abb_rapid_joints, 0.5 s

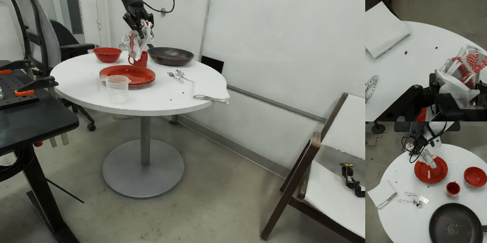R joints -5 21 4 -120 -54 128 -48, 565 -130 221, 0 -62 -78, -100 4 -4, 34. Camera 19 -754 353, 69 50 -53, 64 -76 11
MoveAbsJ [-4.8,21.2,4.3,-120.1,-54.0,127.5,-48.4], vmax, fine, tool0;
g_MoveTo 34.2;

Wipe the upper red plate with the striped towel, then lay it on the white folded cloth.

MoveAbsJ [-16.1,27.5,3.3,-110.7,-36.4,137.6,-52.0], vmax, fine, tool0;
g_MoveTo 0.5;
